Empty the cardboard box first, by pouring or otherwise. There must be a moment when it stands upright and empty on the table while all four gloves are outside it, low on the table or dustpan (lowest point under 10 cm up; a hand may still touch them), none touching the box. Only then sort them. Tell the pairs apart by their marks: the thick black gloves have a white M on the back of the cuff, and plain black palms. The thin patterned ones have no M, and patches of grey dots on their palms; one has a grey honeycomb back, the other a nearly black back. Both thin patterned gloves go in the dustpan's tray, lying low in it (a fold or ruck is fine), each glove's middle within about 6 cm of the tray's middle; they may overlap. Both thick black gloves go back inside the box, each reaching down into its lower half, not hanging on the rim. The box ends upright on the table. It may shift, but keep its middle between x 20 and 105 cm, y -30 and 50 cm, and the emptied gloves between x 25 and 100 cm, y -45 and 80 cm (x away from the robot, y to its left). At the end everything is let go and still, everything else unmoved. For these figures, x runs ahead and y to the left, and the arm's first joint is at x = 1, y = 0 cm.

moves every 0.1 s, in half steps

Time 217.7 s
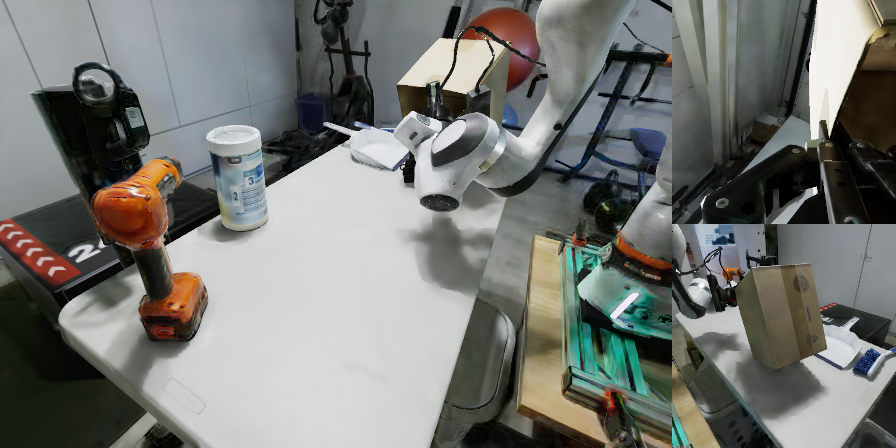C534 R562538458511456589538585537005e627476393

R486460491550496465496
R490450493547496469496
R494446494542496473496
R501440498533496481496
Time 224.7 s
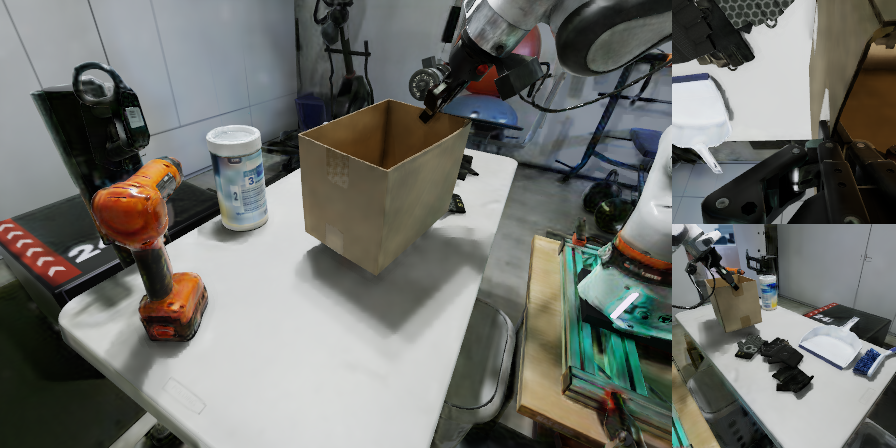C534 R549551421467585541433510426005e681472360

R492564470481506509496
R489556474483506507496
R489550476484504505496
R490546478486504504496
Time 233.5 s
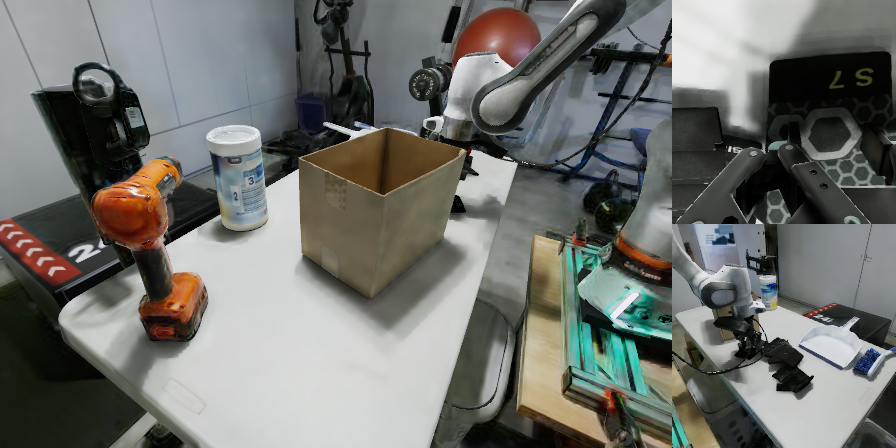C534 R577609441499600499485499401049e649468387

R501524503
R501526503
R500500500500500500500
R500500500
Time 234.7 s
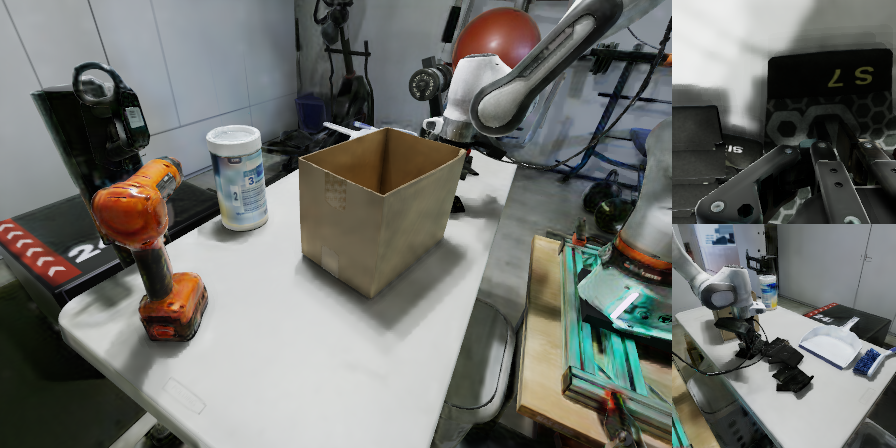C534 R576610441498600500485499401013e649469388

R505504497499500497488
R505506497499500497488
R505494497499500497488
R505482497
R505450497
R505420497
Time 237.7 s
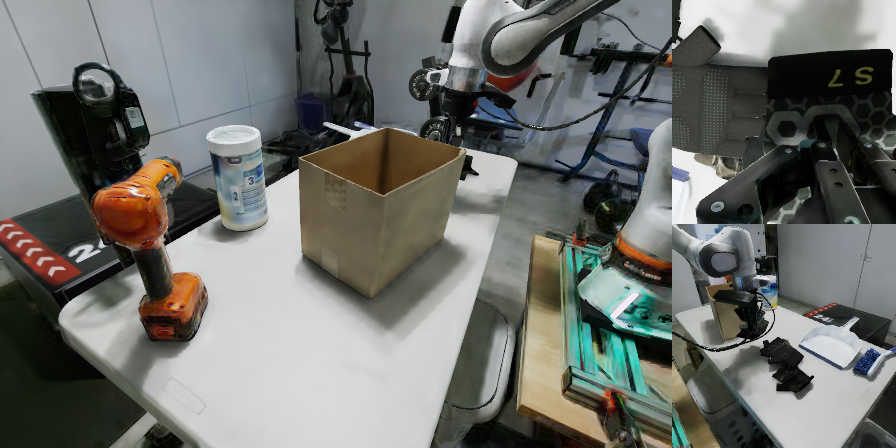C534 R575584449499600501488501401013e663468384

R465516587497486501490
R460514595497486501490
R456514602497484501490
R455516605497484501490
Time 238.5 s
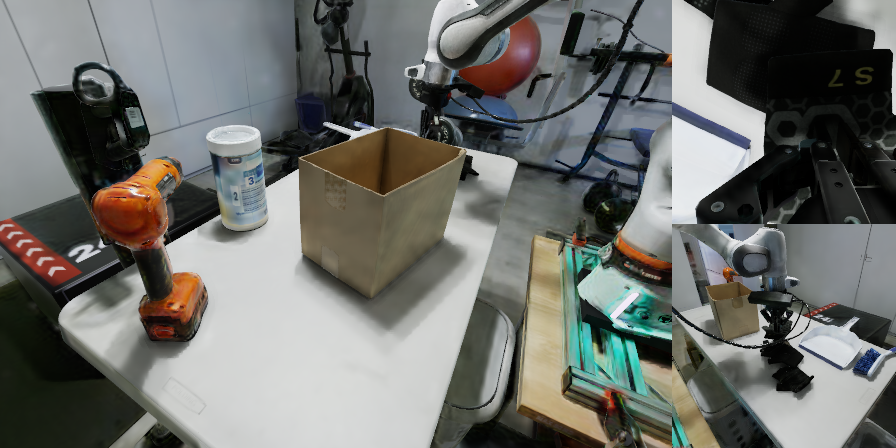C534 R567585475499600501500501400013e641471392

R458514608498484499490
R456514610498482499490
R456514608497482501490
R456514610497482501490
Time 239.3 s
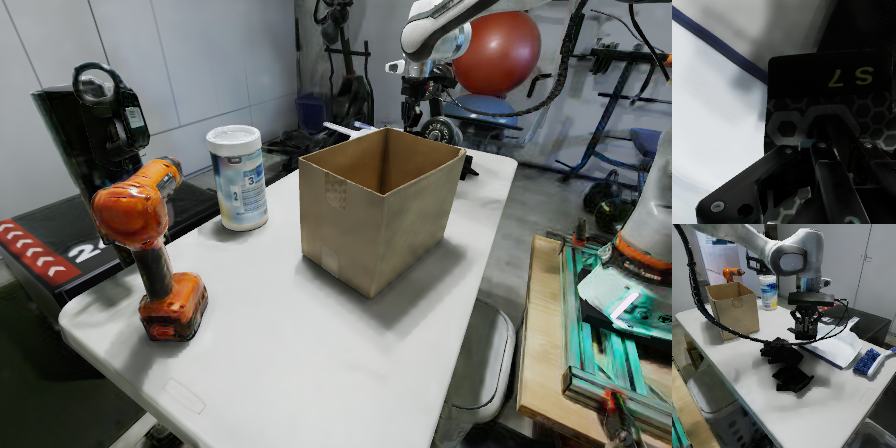C534 R560586503501600501513501401013e621483406

R449516606497482503490
R448520607497482503490
R447522609499482504490
R448524601499482504490
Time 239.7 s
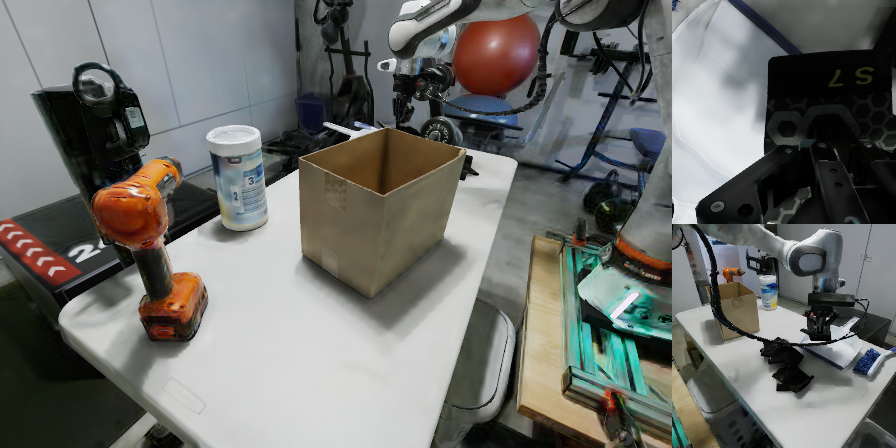C534 R556587516501600500519500402013e615492415

R449546591499484504490
R451560579499484504490
R456560560499486504490
R464564543499490504490
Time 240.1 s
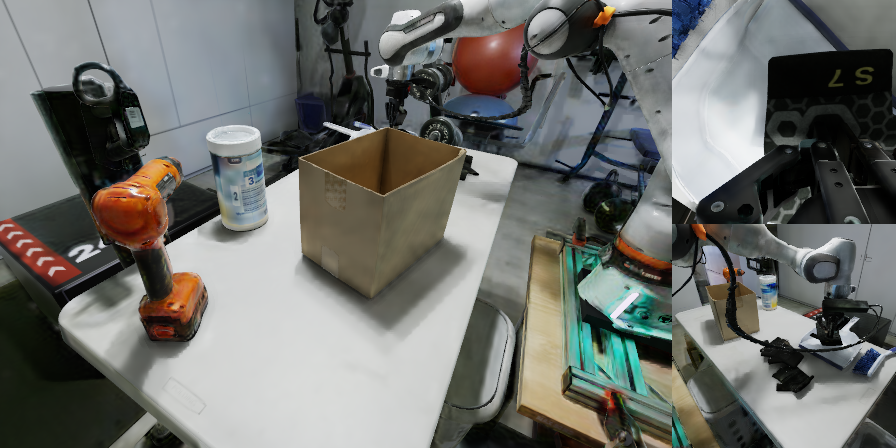C534 R554592525502600500523500403013e612502423

R468558528498492506490
R471552518500492506490
R473544513500492508490
R473538513501492509490
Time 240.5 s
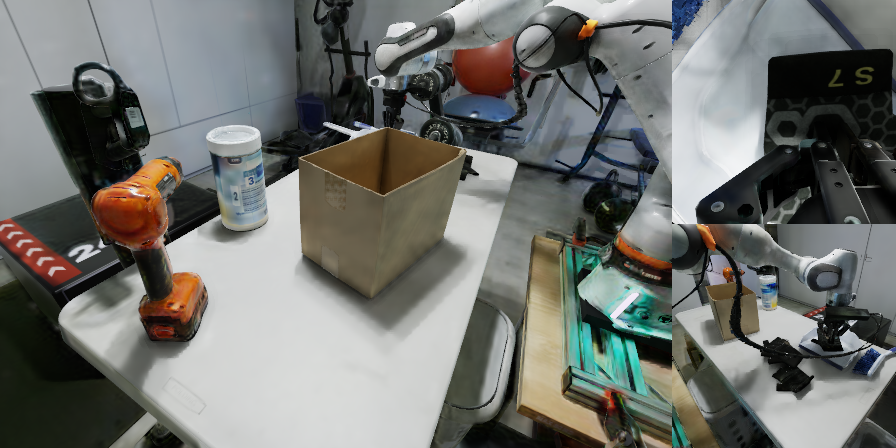C534 R553600527504600499524498403013e610507426

R474528515501494509490
R474526515503494509490
R474526515503494509490
R474528515503494509490
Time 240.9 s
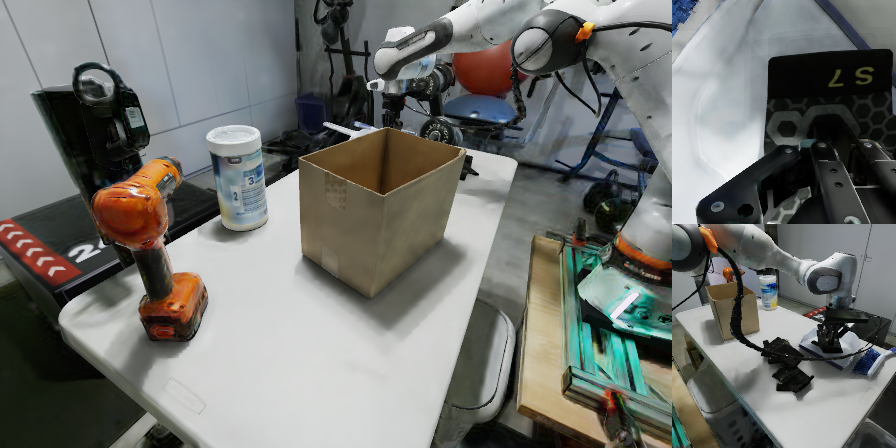C534 R552602527504600499524498403013e609508427

R477530514503494509490
R477524514503494509490
R477520514501494509490
R477514512501494509490
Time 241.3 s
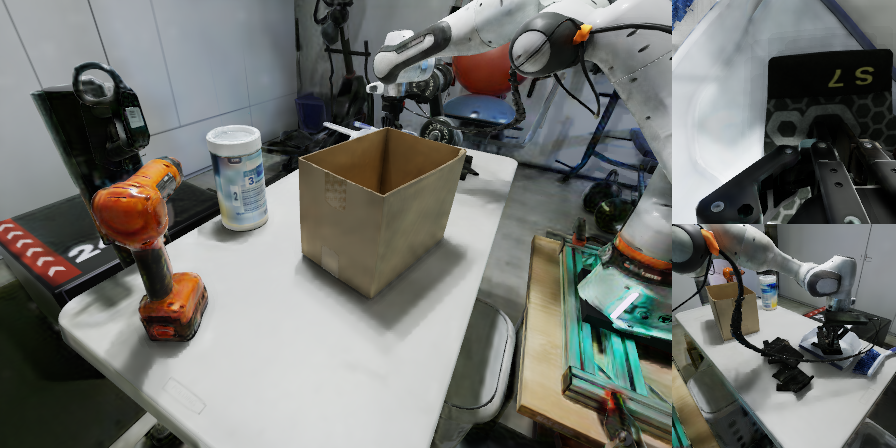C534 R552604527504600499525498403013e609509427

R477512514501494509490
R477512514503494509490
R477510512503494509490
R482510511502496507528
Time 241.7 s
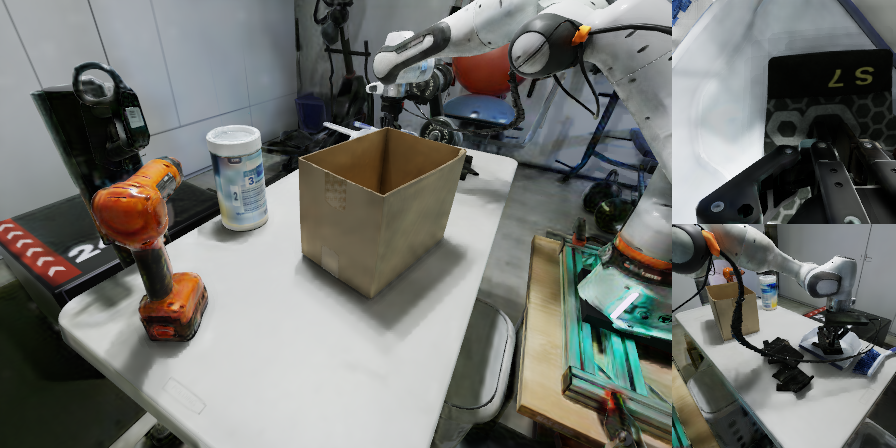C534 R551605528501600499526499403013e609510427

R489508509501498504528
R494506506501498503527
R496502505502500501518
R500500500500500500510
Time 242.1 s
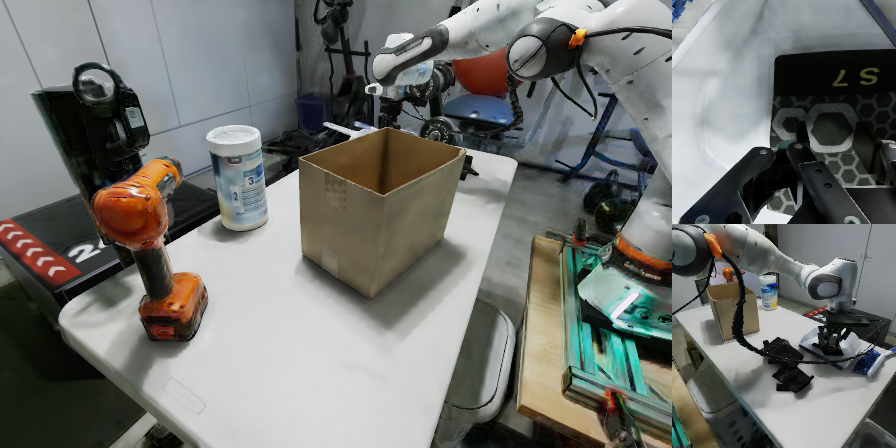C534 R549606529500600500527500404039e608511428

hold
hold
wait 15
R500486500
R500474500
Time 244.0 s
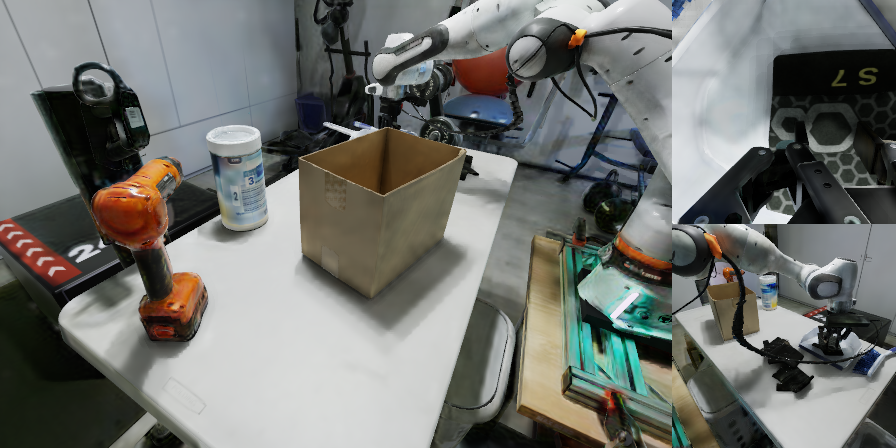C534 R550606529500600499527499404040e609511428

R504450495500498500500
R507428492502494501500
R518422476503484499508
R531426461503474499508
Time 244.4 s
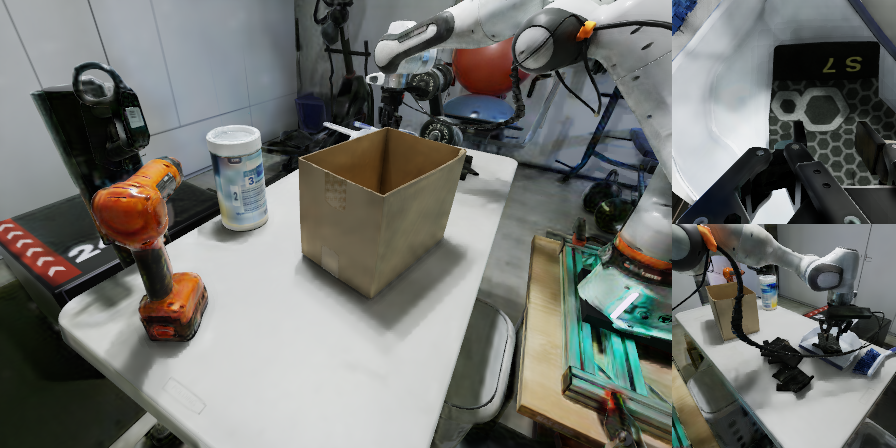C534 R549597528498600499530500405045e610507426

R550450438501462496506
R563472417502454494500
R552488428502462494500
R553496424505460497500
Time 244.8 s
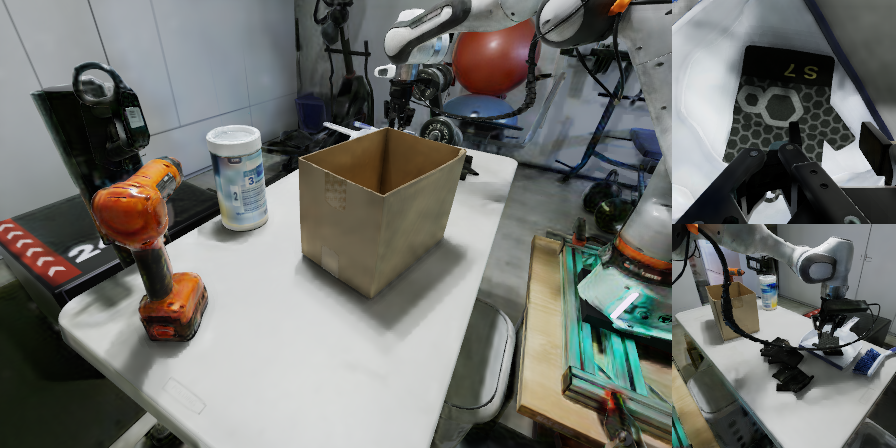C534 R555592520499600497546498411048e615496420

R556498421505454497500
R549500438507464498500
R553496430506460500500
R557494425506456500500
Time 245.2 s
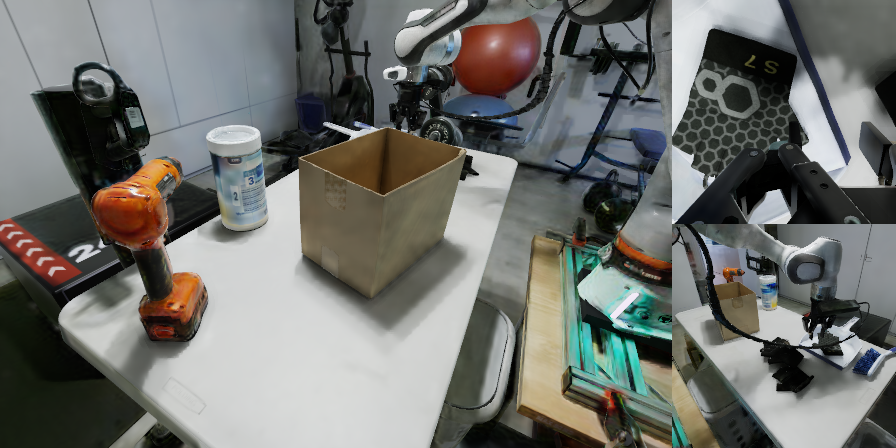C534 R561591511499600497562498421048e620489415

R547496441506464500500
R550494434506460500500
R553494429508454500500
R545496443508462500500
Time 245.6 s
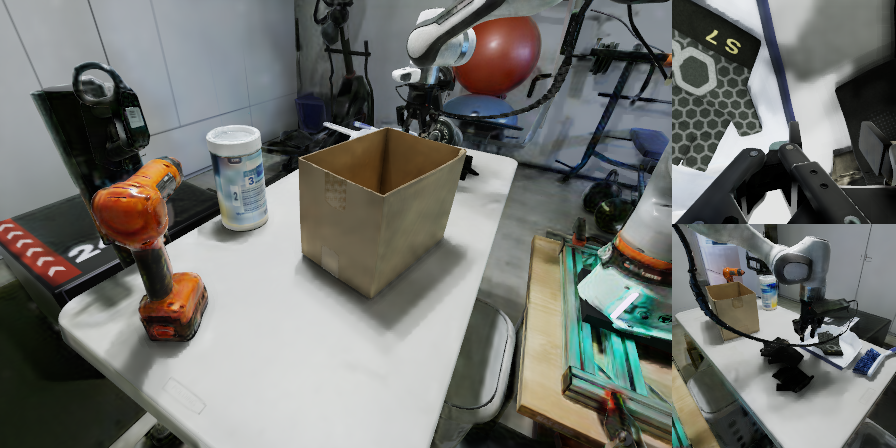C534 R566591504499600496574498433048e625483410

R549496436508460500500
R555494431508456500500
R544496445508464500500
R545504443508464500500
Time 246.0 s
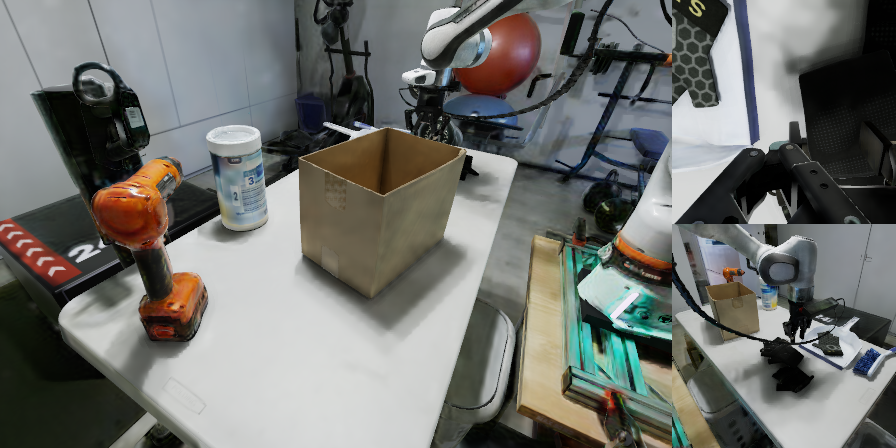C534 R573590494500600497586498449048e632477404

R541510448508466500500
R537514455508468500500
R530522465506474500500
R522526475506480500500
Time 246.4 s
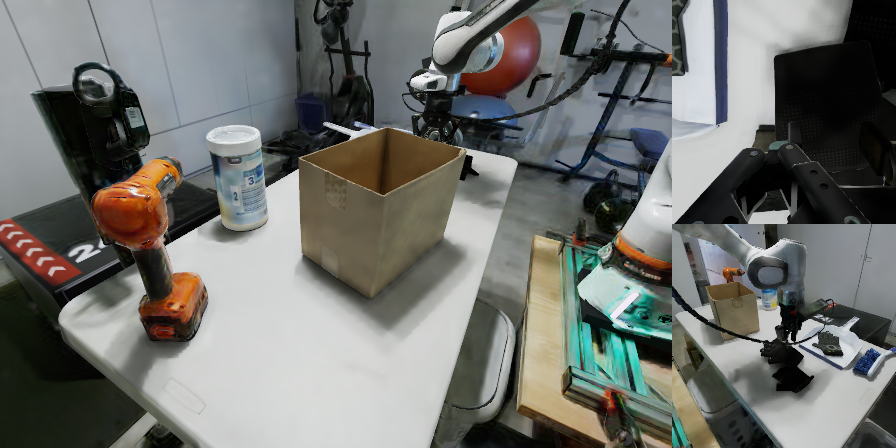C534 R576592488500600497591499459048e637474400

R517528484508484500500
R516526490508488500500
R513520493508490500500
R509518497506492500500
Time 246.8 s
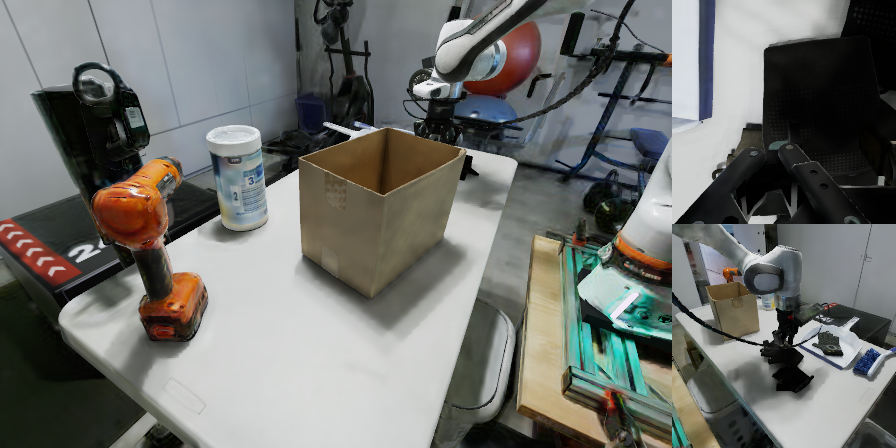C534 R578596485500600497593499464048e637474400

R508516500506492500500
R506518502506494500500
R505520506508494500500
R503518505508496502500
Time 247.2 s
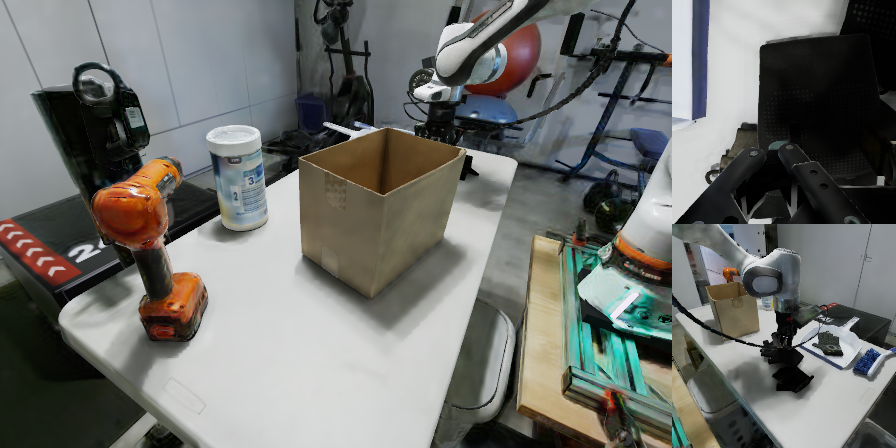C534 R579598484500600497594499465048e637474400

R502514507506496500500
R502510507506496500500
R501508509506496500500
R501508509506496500500
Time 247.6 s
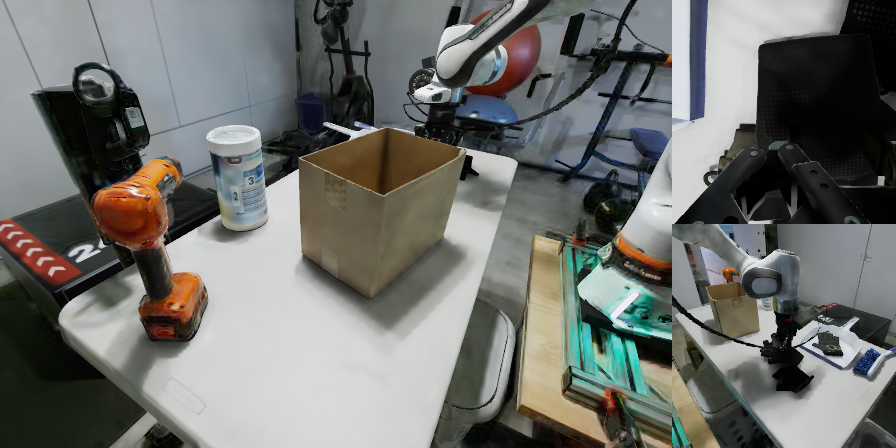C534 R579598484500600498594499465048e637474400

R501508509506496500500
R502508507504496499500
R503506505
R503504505
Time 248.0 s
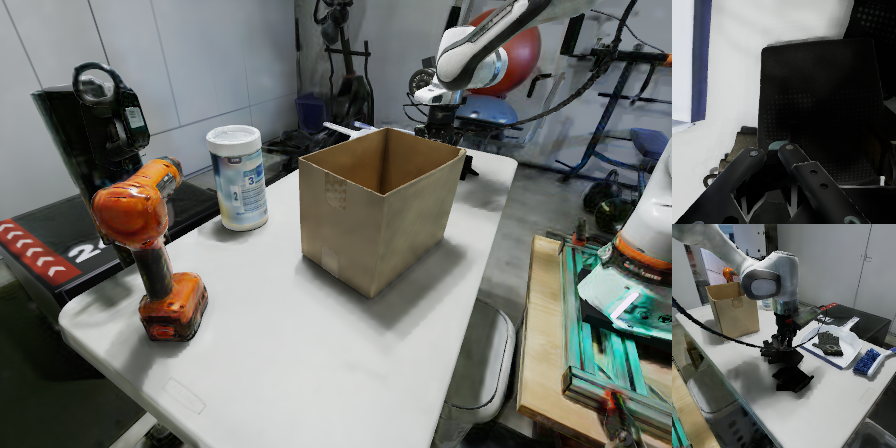C534 R579599485500600499594500467048e637474400

R503502503
hold
hold
hold
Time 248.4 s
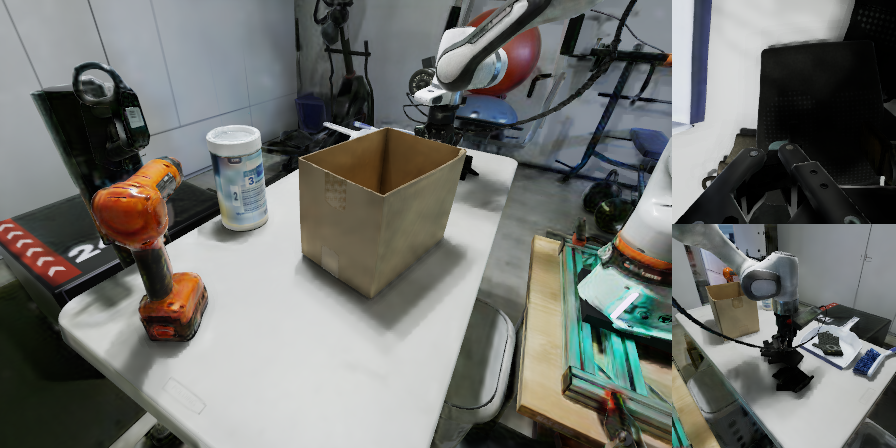C534 R579600485500600500594500467048e637474400

hold
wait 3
R496504501
R495510503
R492512504
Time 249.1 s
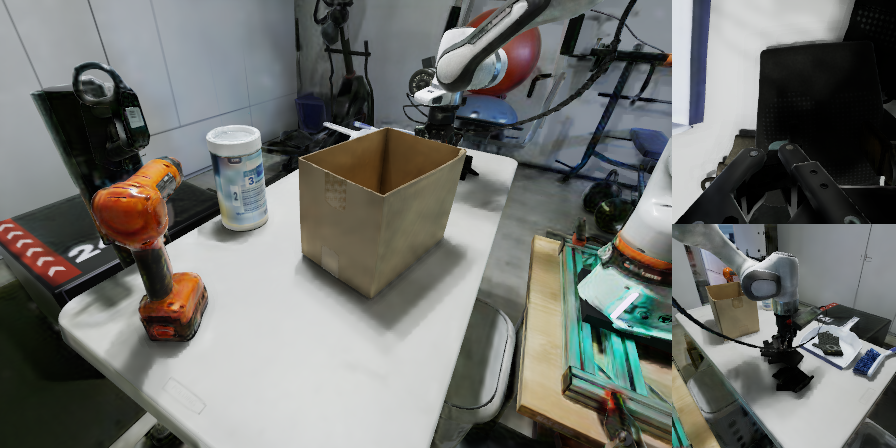C534 R579600485500600500594500467048e636474400

R492516504
R492516504
R492516504
R492516504
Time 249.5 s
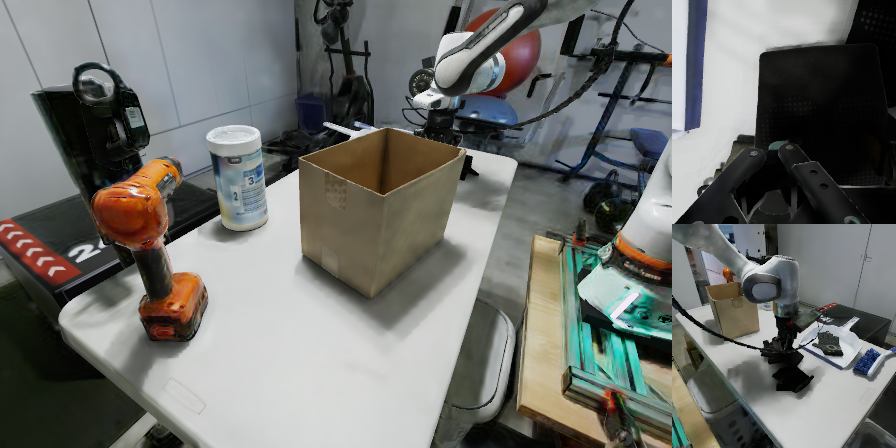C534 R579602486501600500594499467048e635475401

R493516502
R491518501
R492518500
R492520500
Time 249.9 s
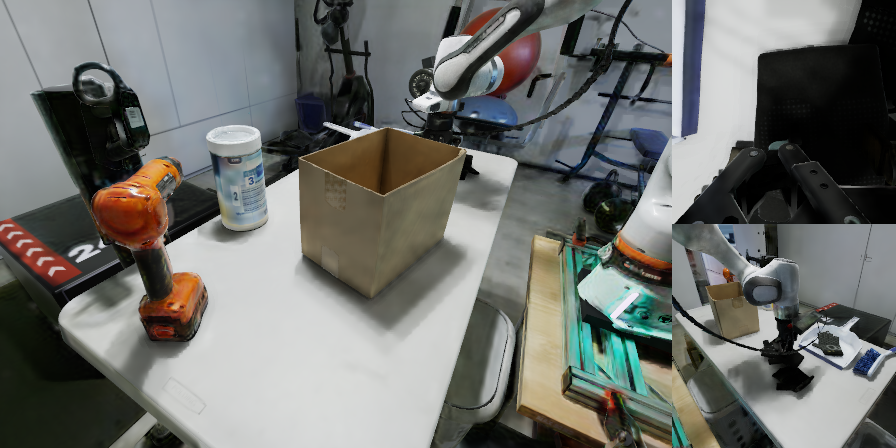C534 R579604486501600501595499467048e634475401

R492520498
R490520497
R490520497
R491520495
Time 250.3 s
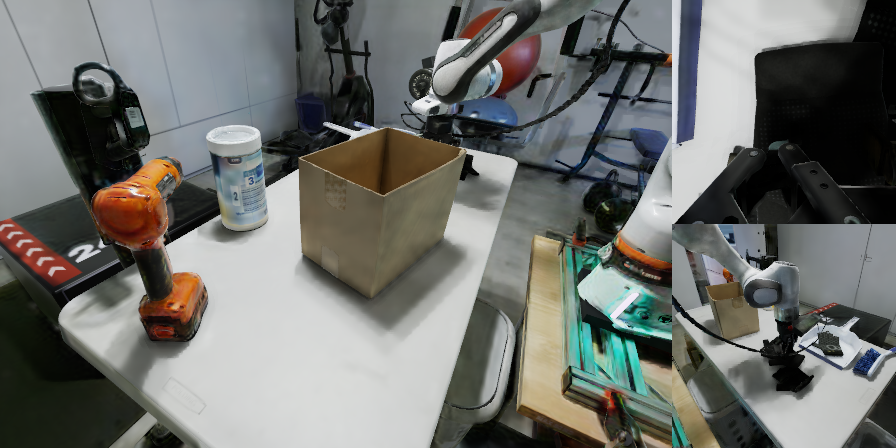C534 R580606486502600501595498468048e633476402

R489522495498502506500
R489524495498502506500
R490526493496502505500
R490528493496502505500
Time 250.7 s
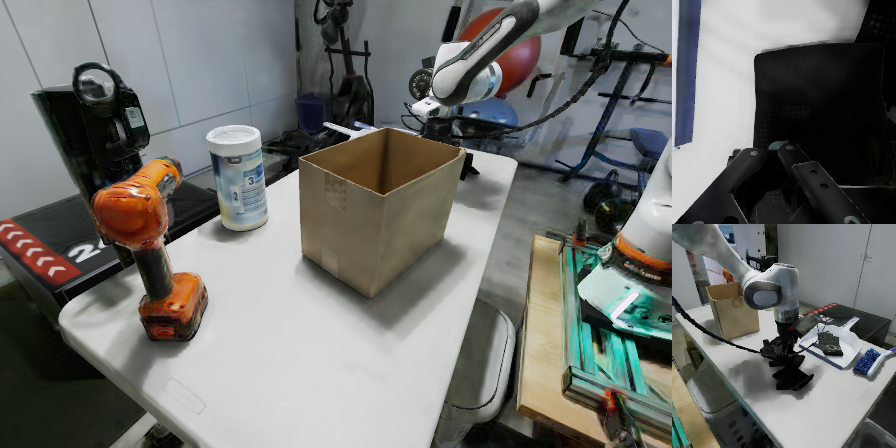C534 R580607487501600501595499468048e633476403

R500500500500500500500
hold
hold
hold
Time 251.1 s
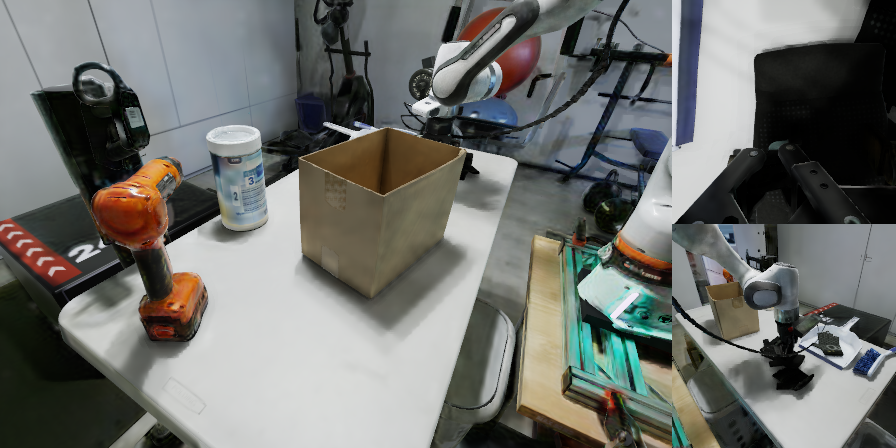C534 R579607487501600502595499468048e633476403

R501504498500500500460
R501504498500500500460
R501504498500500500460
R501506498498502499464
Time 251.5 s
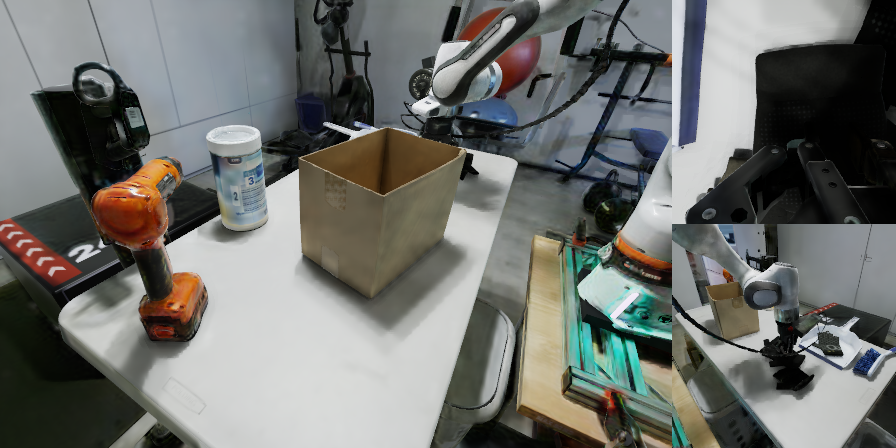C534 R579607487501600502595500469027e633476403

R504506495498502499474
R504506495498502499483
R504506495498502499488
R503506497498502499488
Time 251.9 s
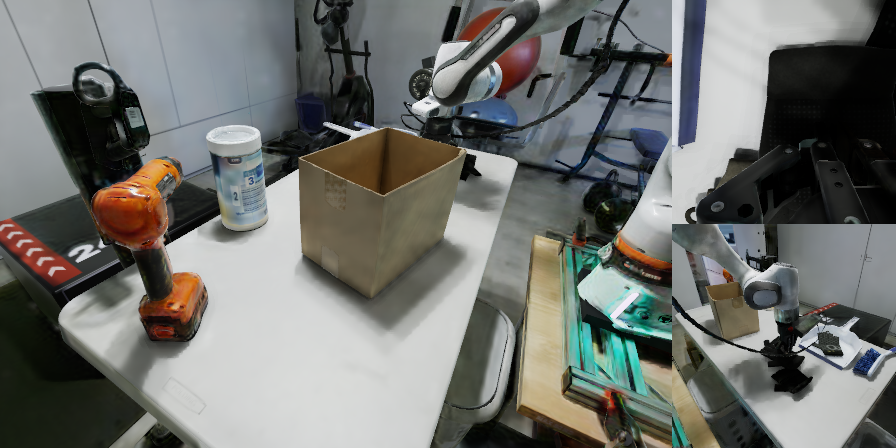C534 R579607487501600502595500469012e633476402

R503492497498502499488
R503478497
R503436497
R503398497
R503356497
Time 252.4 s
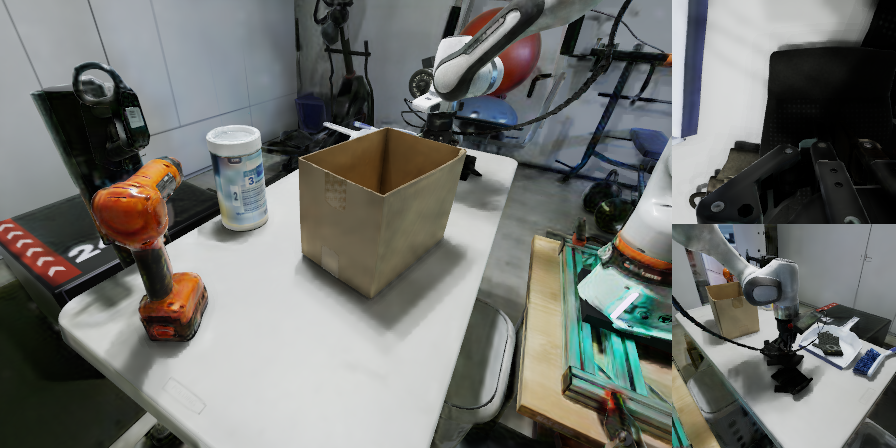C534 R579602486502600501595499469012e635475401

R502326501
R501358503
R503378503
R506400502
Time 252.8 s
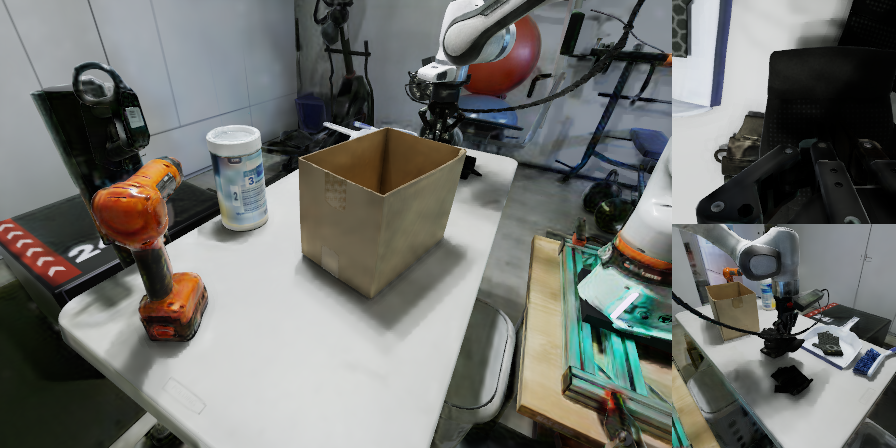C534 R579584486501600501595500469012e643471395

R503430503
R503450505
R500466506
R500472506
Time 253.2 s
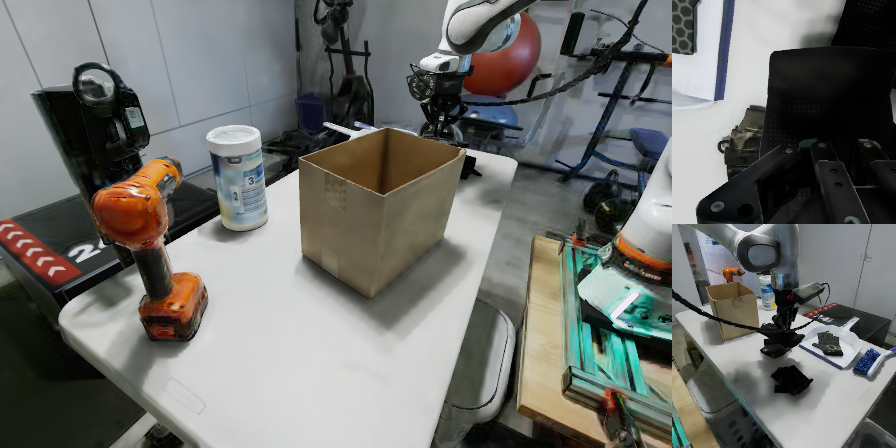C534 R580579486501600501595499469012e645470394

R500474506
R500474506
R500476506
R501482504
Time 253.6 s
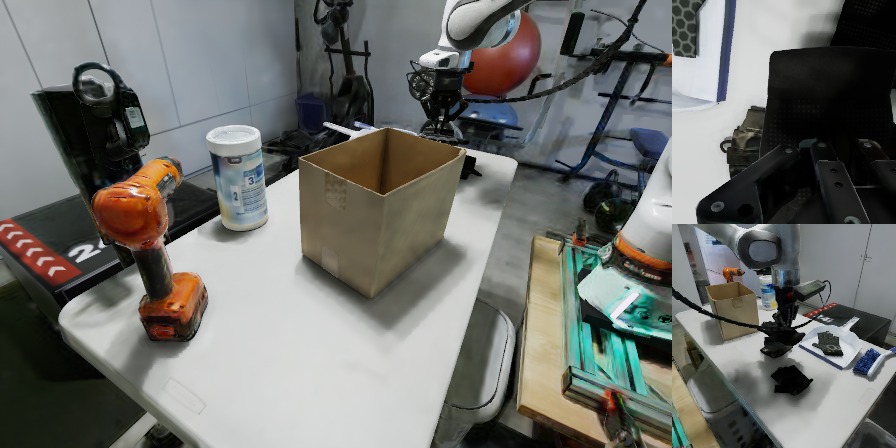C534 R579577487502600501595499468012e645470394

R502490501
hold
hold
hold
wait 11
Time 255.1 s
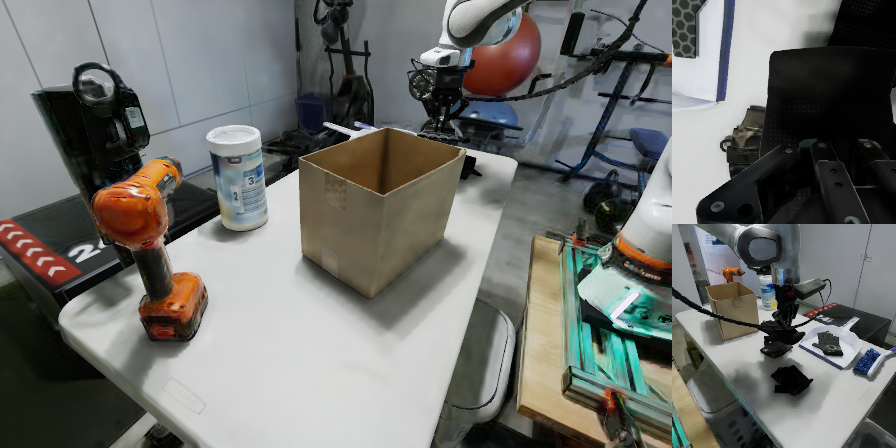C534 R580576487502600501595499468012e645470393

hold
R494492492
R488484484
R476464461500506500490
R464444439500508500490
R454422412499512502490
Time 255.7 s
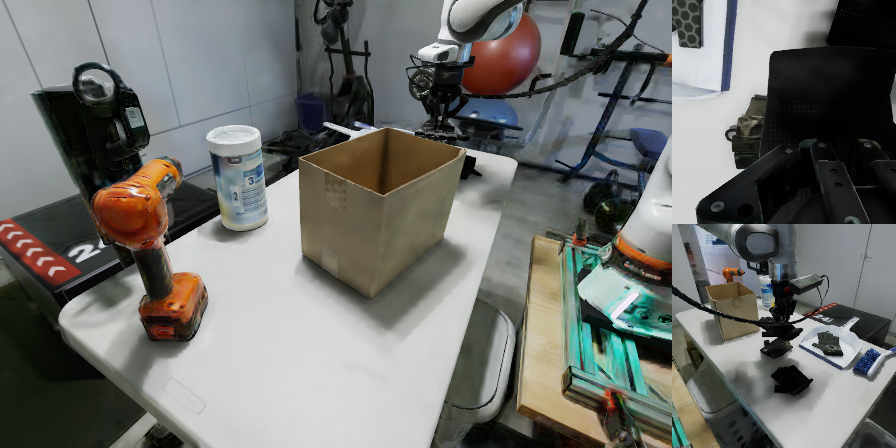C534 R577572482502600501594499465012e647469391

R448406398499514502490
R446398389499516502490
R447398387500516500490
R448398390500516500490
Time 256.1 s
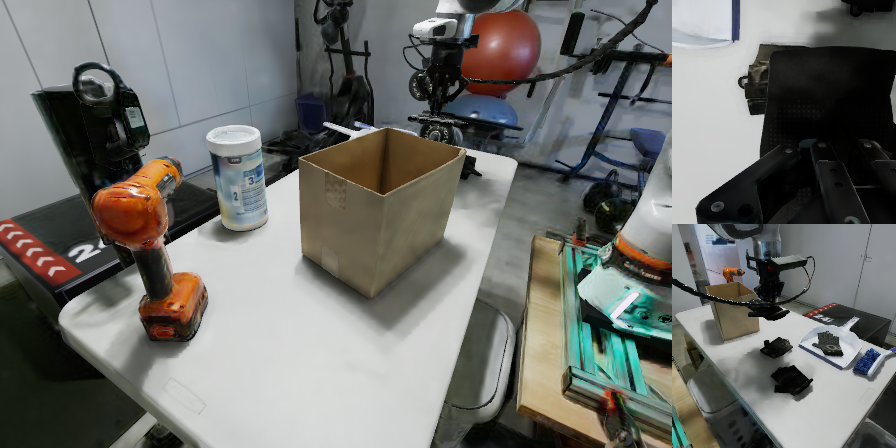C534 R569560468501600501591500459012e653468385

R447400394500516500490
R448416404500514500490
R451432414500514500490
R455446423498512499490
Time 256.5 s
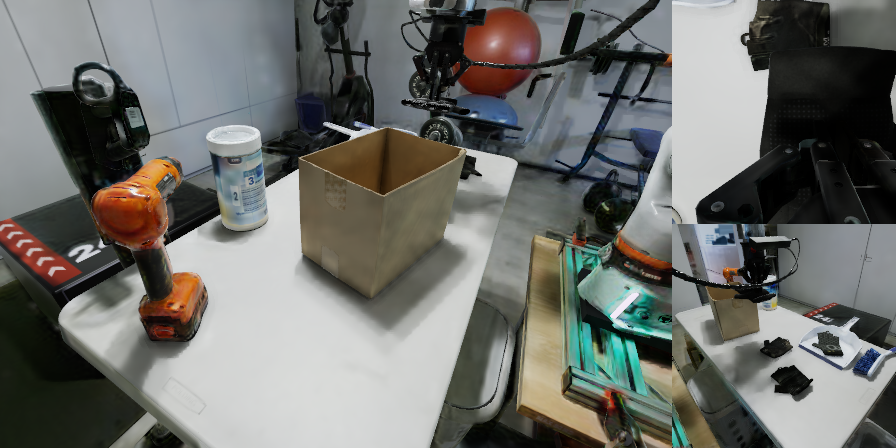C534 R561546451500600502588501452012e658467380

R453462423498512499490
R449472420498512499490
R447478415496512499490
R444484410496510499490
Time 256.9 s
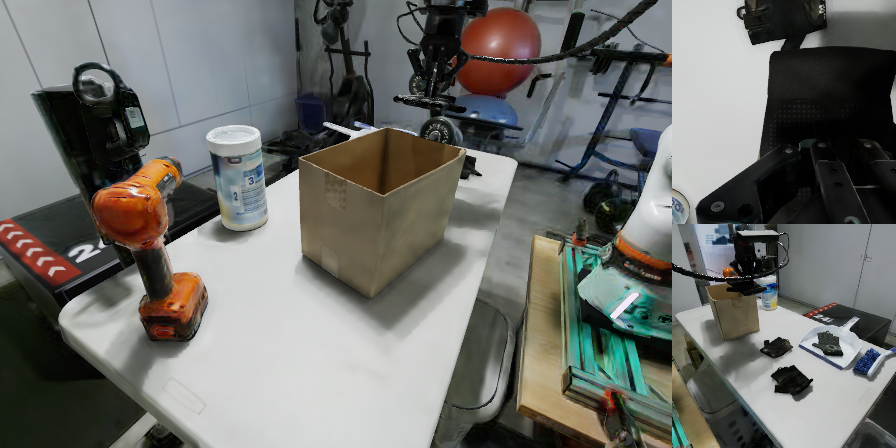C534 R555543440501600502585501447012e659467378

R443486407496510501490
R443488407496510501490
R455490430493508502490
R455490428493510502490
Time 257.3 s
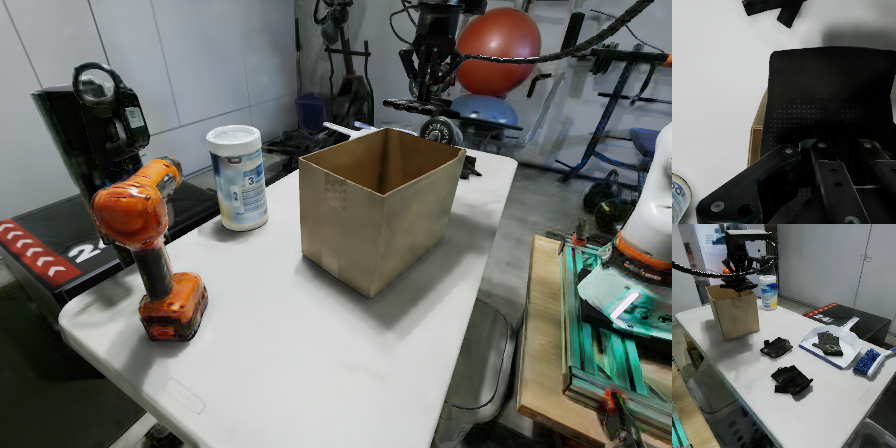C534 R549543428501600504582501443012e658467376

R452492425493510502490
R446492412493512502490
R452492426493508502490
R448494423491508501490
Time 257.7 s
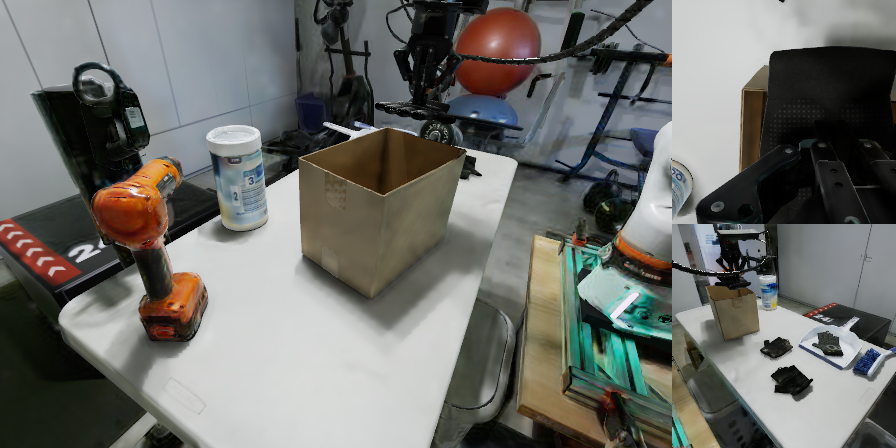C534 R545542418500600504580502440012e658467375

R444494422491508501490
R437496412491510501490
R447496429492508500490
R443500426492508500490
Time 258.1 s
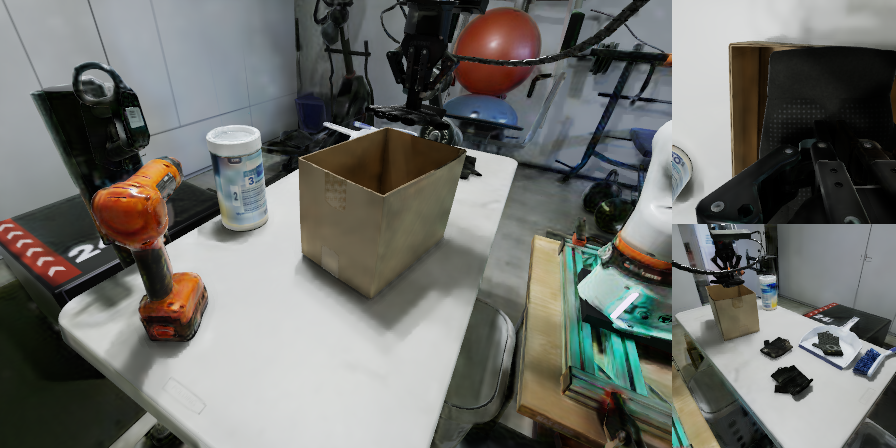C534 R539542408500600504577502436012e656467375

R443504422492510500490
R443506422492510500490
R444522422492508500490
R447540429491506501490
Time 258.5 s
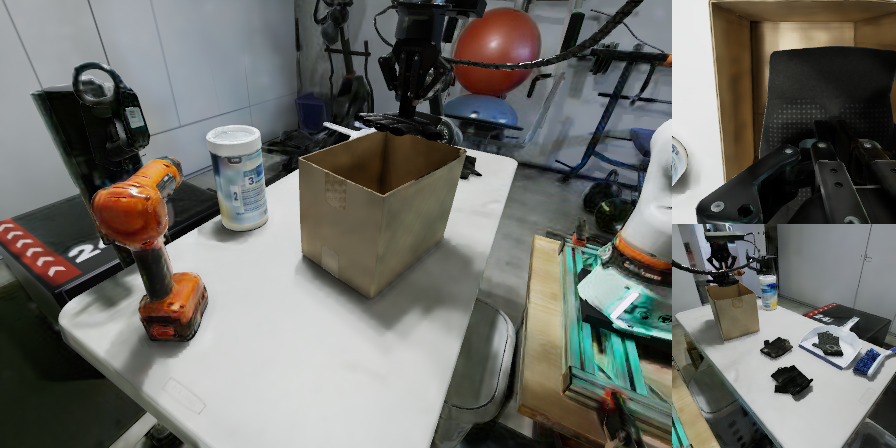C534 R535544399501600504574502433012e652467375

R455564449491506501490
R463584465491504503490
R471582479493502502490
R480588483493502502490
